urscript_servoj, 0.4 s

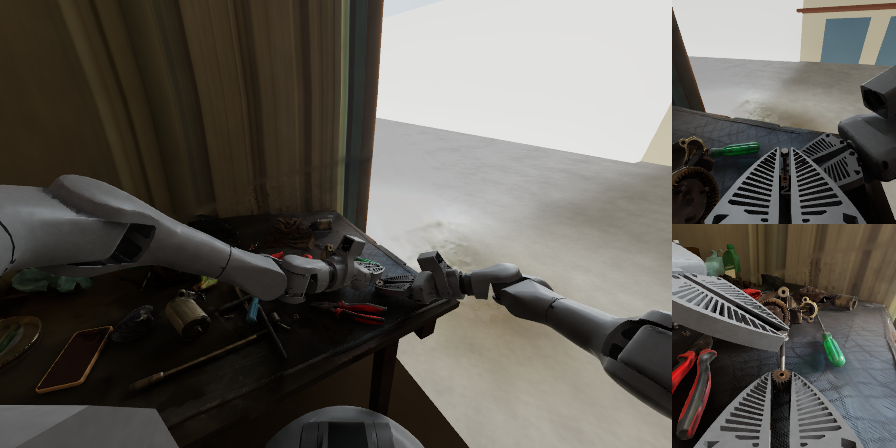R joints -47 -36 -46 -48 34 7 52, 421 -116 19, 47 78 -42, 86 -51 0, 23. L joints 1 30 127 -89 -91 -16 15, 418 -102 84, 64 -64 -43, -70 -71 0, 11. Base. Camera -240 26 584, 89 0 -47, 0 -100 0
servoj([-0.8258, -0.6331, -0.7953, -0.8411, 0.5959, 0.1225, 0.9032]) # right
rq_move(207) # right
servoj([0.0205, 0.5255, 2.2092, -1.5520, -1.5922, -0.2731, 0.2567]) # left
rq_move(231) # left
set_base([0.000, 0.000, 0.0000])

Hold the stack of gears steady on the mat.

rq_move(214) # right
servoj([0.0272, 0.5224, 2.2105, -1.5442, -1.5899, -0.2773, 0.2534]) # left
rq_move(241) # left
set_base([0.000, 0.000, 0.0001])
